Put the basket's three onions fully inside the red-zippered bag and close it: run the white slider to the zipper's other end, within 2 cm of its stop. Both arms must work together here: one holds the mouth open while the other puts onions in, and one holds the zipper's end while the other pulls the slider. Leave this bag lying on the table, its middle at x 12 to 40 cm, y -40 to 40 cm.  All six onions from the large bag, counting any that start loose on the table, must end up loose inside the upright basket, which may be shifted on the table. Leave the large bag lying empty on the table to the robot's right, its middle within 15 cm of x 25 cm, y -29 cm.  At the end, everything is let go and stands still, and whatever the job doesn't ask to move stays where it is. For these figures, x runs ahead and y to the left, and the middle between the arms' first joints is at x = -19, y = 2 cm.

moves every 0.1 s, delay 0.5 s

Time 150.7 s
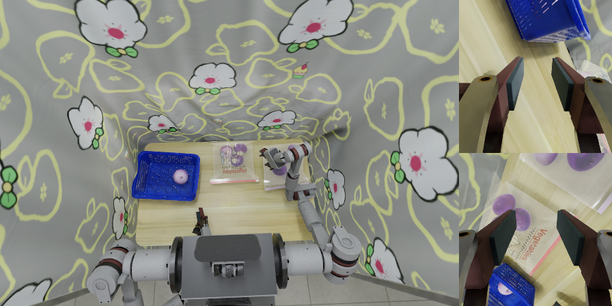C569 R543780344487595527556530423044e575784302 L459823289476538589543421545030e410785164

R506522488497482495500e496512482
R506522488496482495500e495511482
R506522488496483495500e495510482
R506520488496483495500e496509483
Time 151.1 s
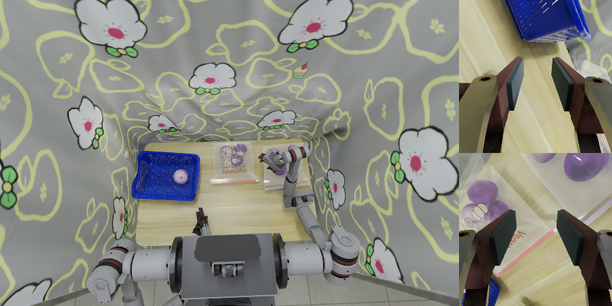C569 R545789341490597521578521440044e573789295 L459823289476538589543421545030e410785164

R506519487496484496500e496509483
R506518487496485497500e496508483
R506518488497485497500e497508484
R505516488497486497500e497507485
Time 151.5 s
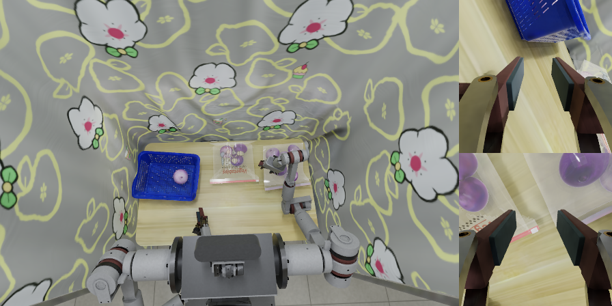C569 R548797337493599515591512461044e572793288 L459823289476538589543421545031e410785164

R505514488496488497500e497506487
R505513489496489498500e497505488
R504511491497490499500e498504489
R503509492498492499500e498504491
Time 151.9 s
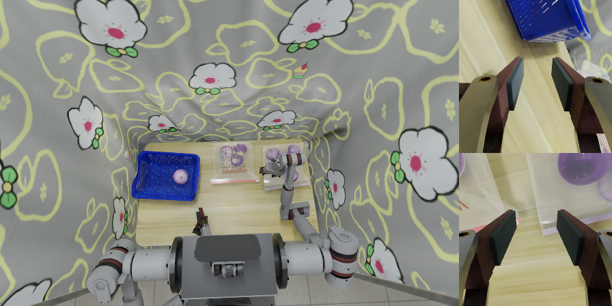C569 R551805332496600508599505484044e571797281 L459823289476538589543421545031e410785164

R503507493498494499500e498503493
R502505495498495499500e499502495
R501503498e500501497
Re500501498
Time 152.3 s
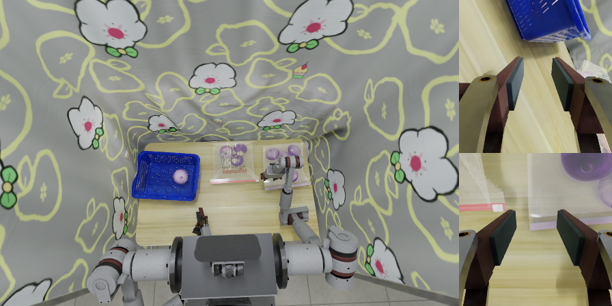C569 R554811327499600503600501505044e570799276 L459823289476538589543421545031e410785164

hold
hold
hold
hold
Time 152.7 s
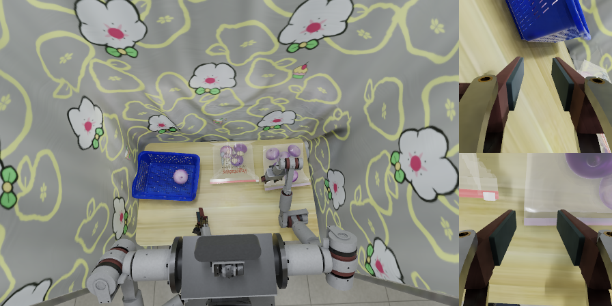C569 R555813325501600501599499512044e569800273 L459823289476538589543421545031e410785164

R500508500
R500516500
R500529499500502500500
R500537499
R500534497e511509478
R500527497e513507484
R502522499
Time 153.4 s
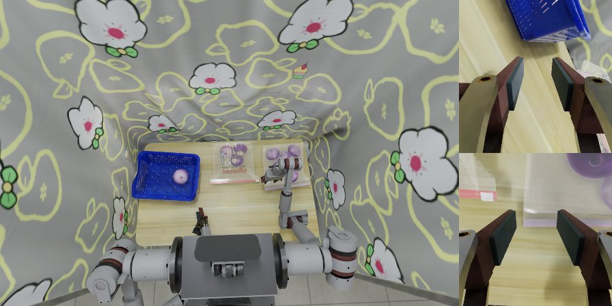C569 R555817325501600501599499512044e569801270 L459823289476538589543421545031e410785164

R500519498
R500510499500501500460
R500503499500501500460
R500500499500500500467
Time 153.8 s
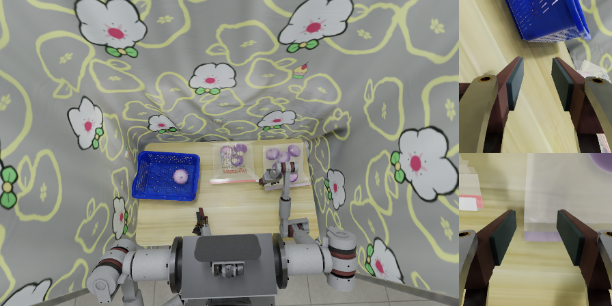C569 R553828325500600501599500511044e571804262 L459823289476538589543421545031e410785164

R500500500500499500471
R500500500500500500472
R500500500500500500472
hold
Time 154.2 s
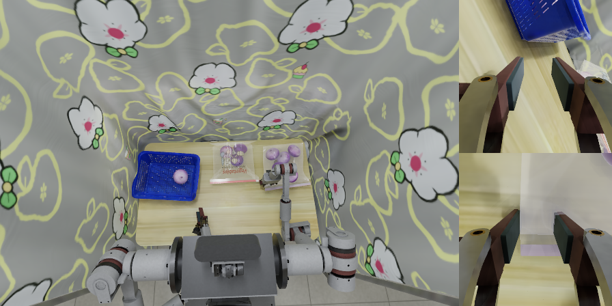C569 R554834326500600502600500509031e572805258 L459823289476538589543421545031e410785164

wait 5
R500490501502502501490
R499480503505504501490
R493461506511509502490
R487445506515512502474
R472444501514508502475e486493516
R460449497511504503475e484490522
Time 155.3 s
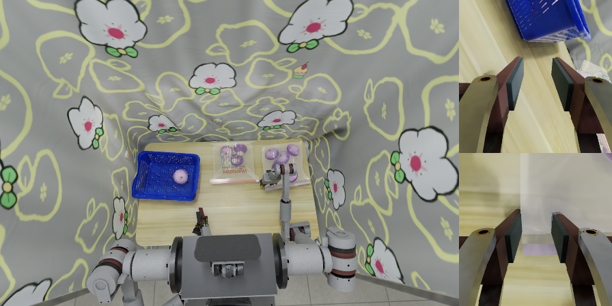C569 R554834325500600502600500509028e572805258 L459823289476538589543421545031e410785164

R452457494509502502490
R446462492509502502490
R450473492507497502490
R458483493504492501490e493492516
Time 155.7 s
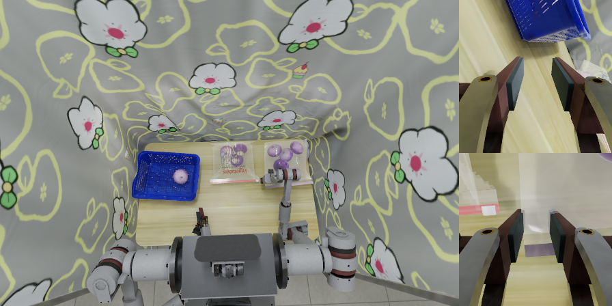C569 R549815326499598519600502494025e566803261 L459823289476538589543421545031e410785164

R461489493502484501490e503494521
R462491495503476500490
R460493494502475500490
R457495493501475500490e498493515
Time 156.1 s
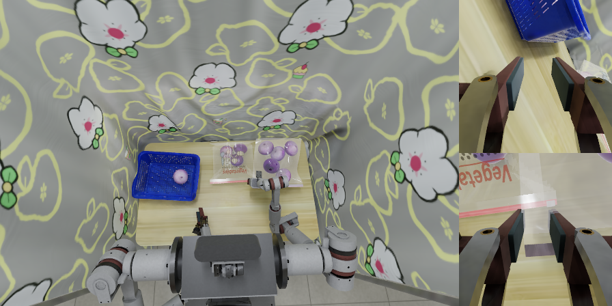C569 R530801322496596529600506494025e558799266 L459823289476538589543421545031e410785164

R455496492502475500490e500492518
R456497493502475499490
R455499493502476500490
R454499492502475500490
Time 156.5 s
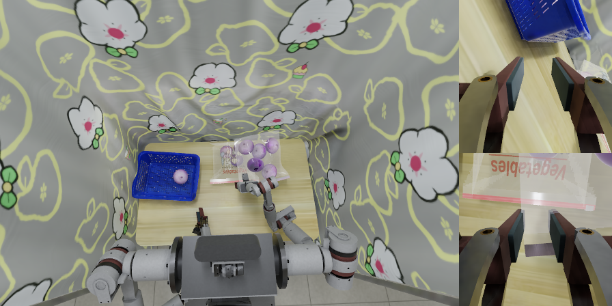C569 R512796319486594530597507525025e555796272 L459823289476538589543421545031e410785164

R457500492501475500490e499488522
R458499493501475500490e502486527
R461501496502478500490
R460502495502481501490
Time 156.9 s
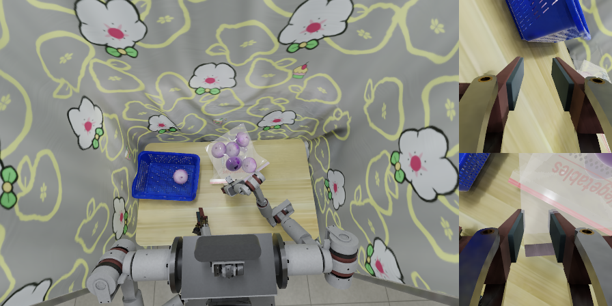C569 R495795315477594526583506555025e553793277 L459823289476538589543421545031e410785164

R449506491501481503490
R440509490501481504490e492487513
R439512490501480505490e494485517
R443514493502480505490
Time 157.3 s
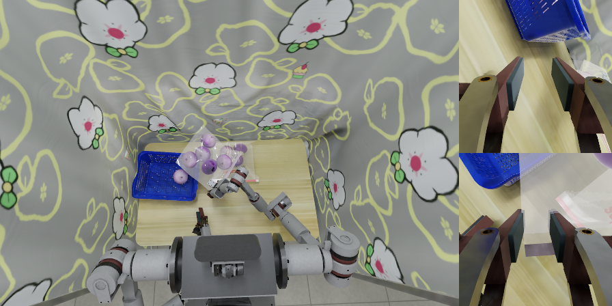C569 R476795311468593516556505583025e550789283 L459823289476538589543421545031e410785164

R458511494501486503490
R472506495501491502490
R487502498500496501490e501492512
R497500500e502495508
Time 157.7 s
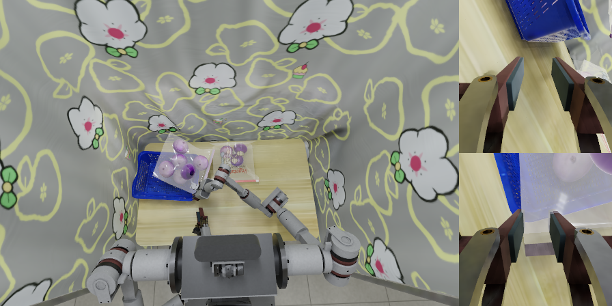C569 R450799307458591506525505597025e546784287 L459823289476538589543421545031e410785164

hold
hold
hold
hold
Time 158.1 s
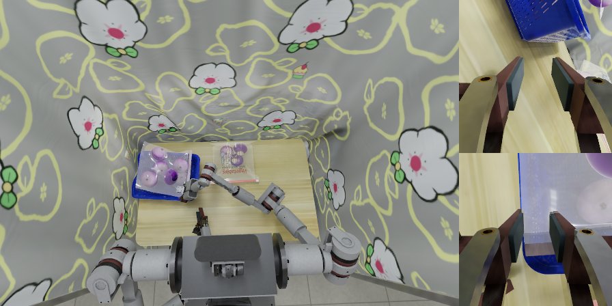C569 R437803305455589500510505599025e543781290 L459823289476538589543421545031e410785164

hold
hold
hold
R491502500501500505490
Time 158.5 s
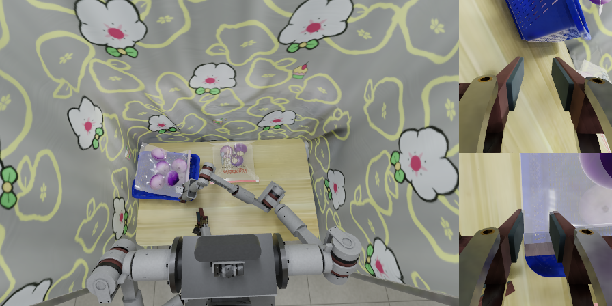C569 R437803305455589500510505599025e543780291 L459823289476538589543421545031e410785164

R482503501501500509490
R470505500500500516490e516515493
R459505500501500522490e521521488
R462506500501500522490
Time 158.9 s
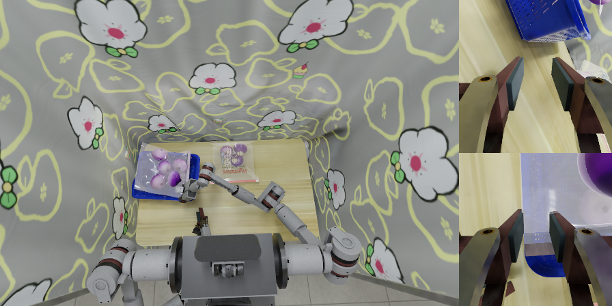C569 R437803305455589500510505599025e544780291 L459823289476538589543421545031e410785164

R464504499501500521490
R466502499500500522490
R468500499500500523490e515517481
R473500500500500521490e514513486
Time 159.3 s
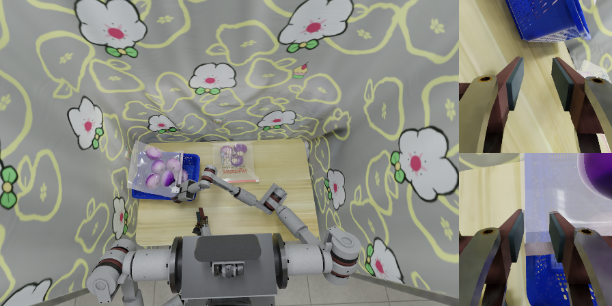C569 R425802305438578501509506599025e547784288 L459823289476538589543421545031e410785164

R478501499501500518490
R477497500500501520490
R475496499500500522490
R482500499500500516490
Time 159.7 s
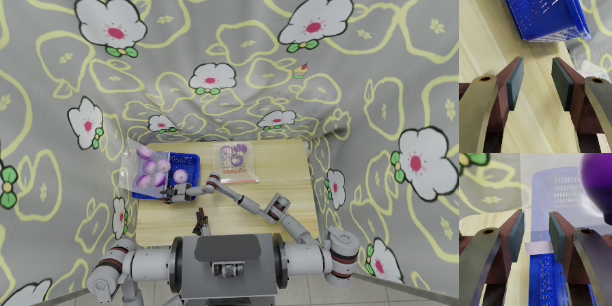C569 R406801303412548500505508600024e554794277 L459823289476538589543421545031e410785164

R488500498499500511490
R494498499499500506490
R498501500
hold
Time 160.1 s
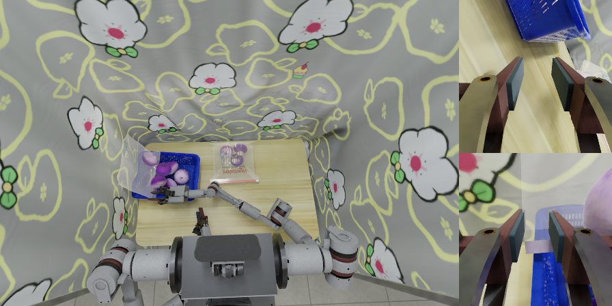C569 R397799305402518501502507600024e556798270 L459823289476538589543421545031e410785164

hold
hold
hold
hold
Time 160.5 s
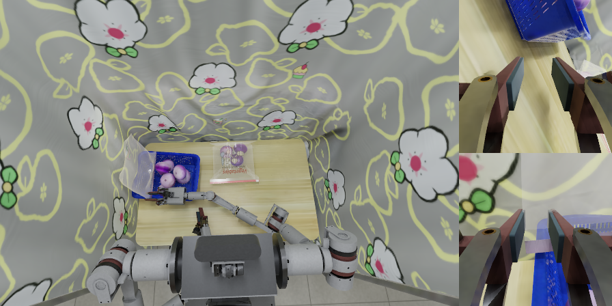C569 R394800303400508500501509600024e553799265 L459823289476538589543421545031e410785164

hold
hold
hold
hold
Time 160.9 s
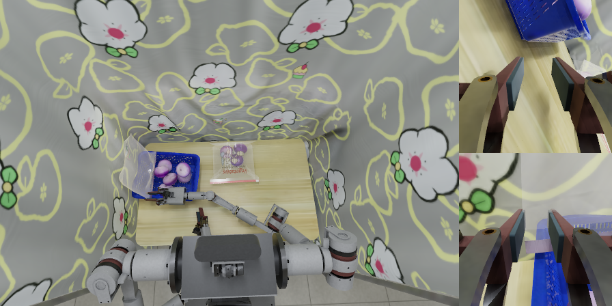C569 R394800303400508500501509600024e553799265 L459823289476538589543421545031e410785164

hold
hold
hold
R511498499500501499490
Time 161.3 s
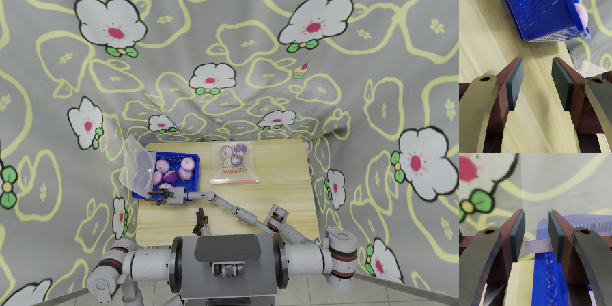C569 R394800303400508500501509600024e553799265 L459823289476538589543421545031e410785164

R521495497501502497490
R542490496502503495490
R559487496503504494490e549517490
R566487500504506493490e546517477
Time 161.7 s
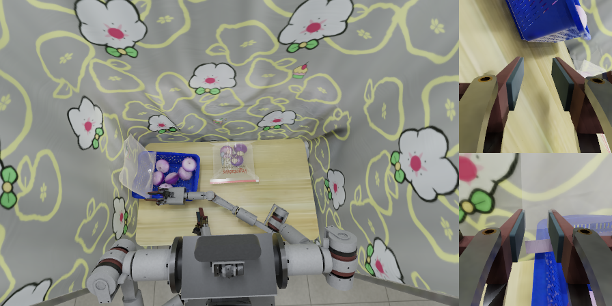C569 R394800303400508500501509600024e554799265 L459823289476538589543421545031e410785164

R567489502503507493490
R558492508501509492490
R548498511498511491490
R545499516494517489490
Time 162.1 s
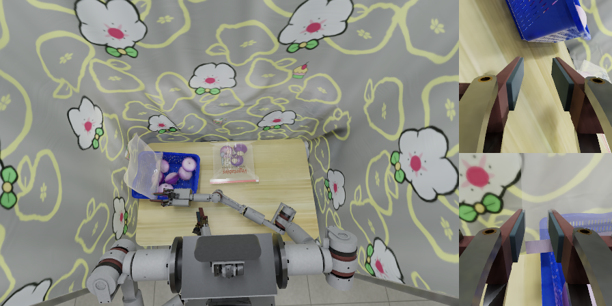C569 R409793302401514505506506600023e567803265 L459823289476538589543421545031e410785164

R546502520491523486490
R545501522491524486490
R544502524490524486490
R546503523490524486490
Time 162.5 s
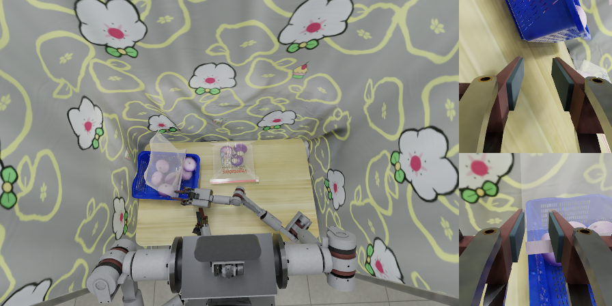C569 R433792305405527518519504598023e578808254 L459823289476538589543421545031e410785164

R547502520491524486490e469491505
R550502516488524490490e478492513
R553500514487524494490
R558502509486525496490
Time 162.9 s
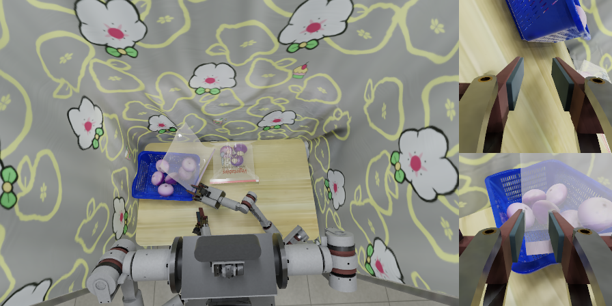C569 R454795316426552543554507584024e570808243 L459823289476538589543421545031e410785164

R561502504485525498490e492495519
R563501502484525499490e500496531
R567500503485525498490
R565501501485525498490
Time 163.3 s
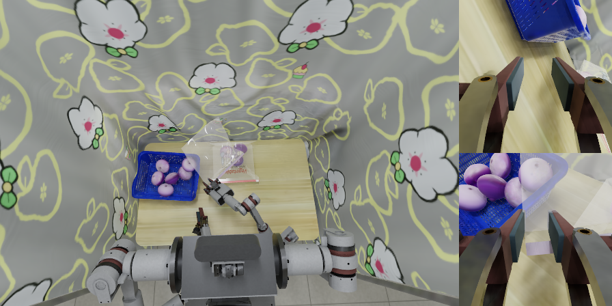C569 R473797323452569553579508561023e559805243 L459823289476538589543421545031e410785164

R563502500485525498490e506494537
R556505500485525498490e515496543
R554508503486525497490
R548515501489512498490
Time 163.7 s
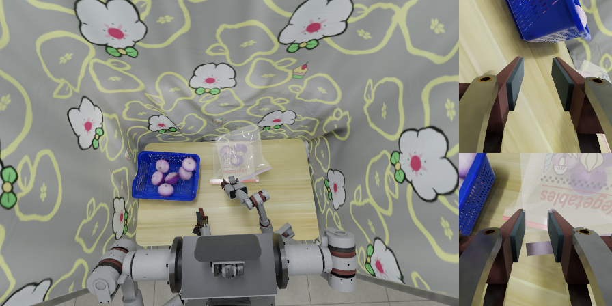C569 R504799325478585547597514520023e554802251 L459823289476538589543421545031e410785164

R544521500492499498490e539509511
R543538499492490497490e552516498
R542552500492485496490
R529556498494490497490
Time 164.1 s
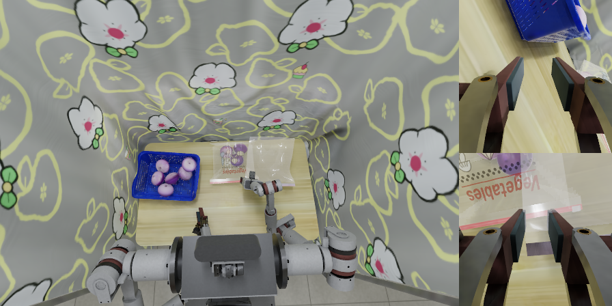C569 R525800325494594534598512484023e556800262 L459823289476538589543421545031e410785164

R518553498496495499490
R508539497497498500490
R503526497
R501512498500500499524
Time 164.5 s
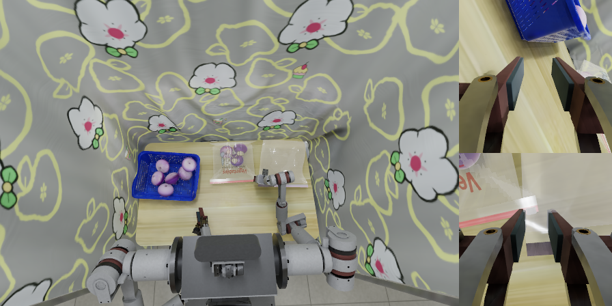C569 R543812326498597522599505488022e569803264 L459823289476538589543421545031e410785164

R501504498500500499524
R500501499500500500521
R500500500500500500505
hold
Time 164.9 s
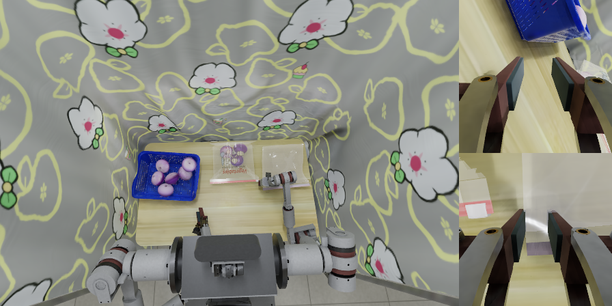C569 R549832327497598518600504495022e579808253 L459823289476538589543421545031e410785164

hold
hold
R500491500
R500482500
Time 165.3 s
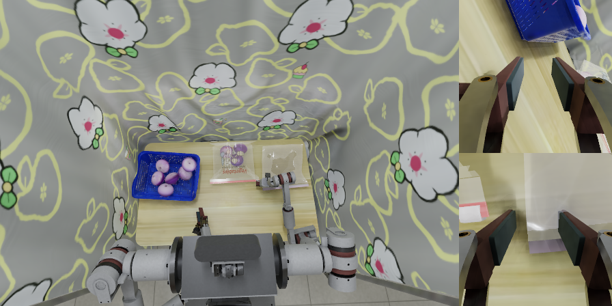C569 R549833326498598517600503495044e580808252 L459823289476538589543421545031e410785164

R500468498
R499457495
R499450490
R499446484
R499459489
R499473495e500490526
